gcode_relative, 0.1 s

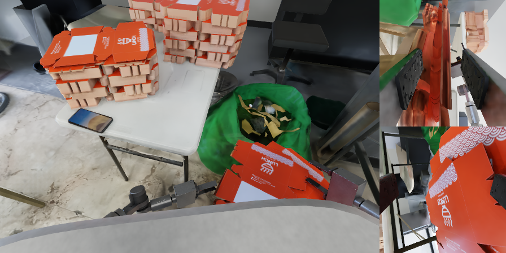R 347 -574 -167, 87 26 -43, -41 -13 -90, 93. L 355 -147 -229, 21 -98 -1, 0 -1 100, 39. Base. Head -6 50. Camera 60 -9 564, 63 -7 -77, -11 -99 0

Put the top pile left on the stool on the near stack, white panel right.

T1 G91 G1 X-1.8 Y-1.7 Z0.2 A0.8 B-1.3 C0.1 S93.6
T2 G91 G1 X2.6 Y-3.6 Z0.6 A0.0 B0.0 C0.0 S38.2
